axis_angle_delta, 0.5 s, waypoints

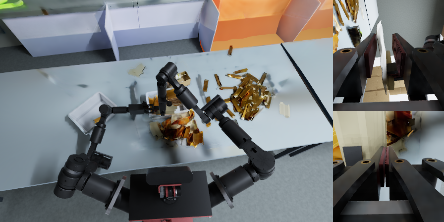R 427 12 274, 1 0 -100, -100 0 -1, 1. L 473 13 261, 0 -100 -1, -12 -1 99, 22. Camera -120 15 1313, 48 -2 -88, -5 -100 0

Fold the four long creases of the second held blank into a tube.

right gripper: 0.0
left position: 0.2 -0.1 0.0; rotation: 0.03 -0.05 -1.00 0.4; gripper: 0.0
